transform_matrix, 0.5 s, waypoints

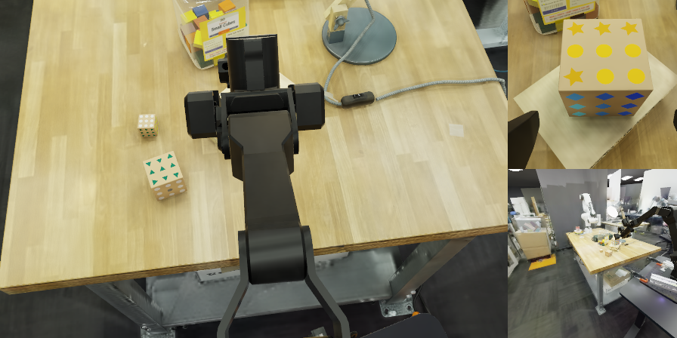R 533 -160 147, 67 -21 -71, -29 -96 0, 82. Camera 131 -24 743, 44 -14 -89, -35 -93 -3
matrix: 0.680 -0.287 0.674 0.533 -0.201 -0.958 -0.205 -0.160 0.705 0.004 -0.709 0.147; gripper: 0.082

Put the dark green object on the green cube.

matrix: 0.719 0.017 0.694 0.477 0.016 -1.000 0.008 0.004 0.694 0.005 -0.720 0.080
